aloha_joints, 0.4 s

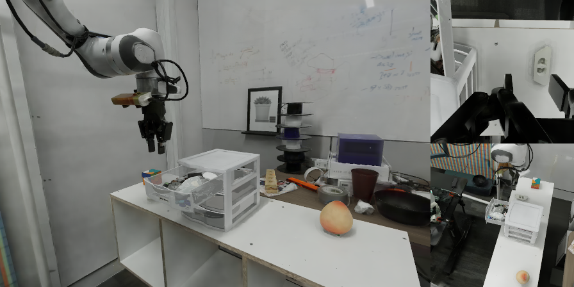R joints 21 18 -7 -105 3 124 9, 609 169 199, -1 2 -100, -6 100 2, 45. Camera 220 -402 335, 75 63 -18, 64 -77 -3
[0.375, 0.321, -0.121, -1.831, 0.060, 2.156, 0.158, 0.51]

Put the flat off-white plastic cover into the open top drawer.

[0.416, 0.468, -0.107, -1.719, 0.042, 2.192, 0.240, 0.51]
